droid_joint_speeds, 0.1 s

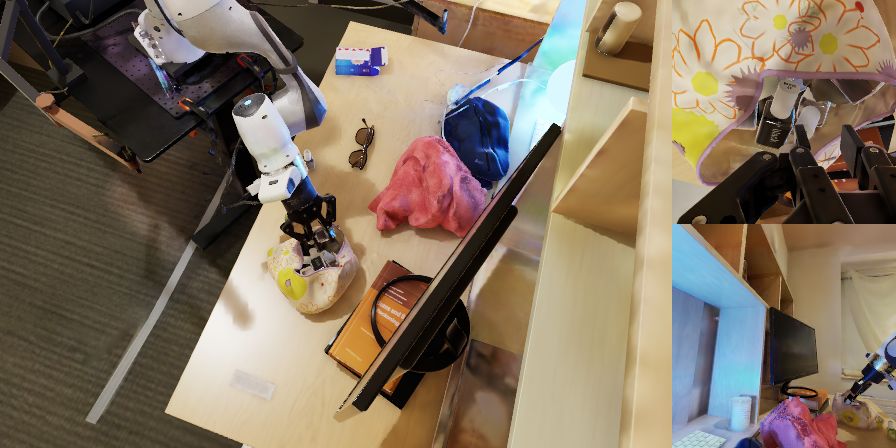R joints -27 43 14 -111 15 189 -23, 724 -198 107, 59 -8 -80, 19 98 5, 29. Camera 1074 -530 1138, -31 33 -89, 74 67 -1

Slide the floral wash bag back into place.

[-0.07, -0.19, 0.00, -0.16, -0.14, -0.03, -0.13, 0.78]
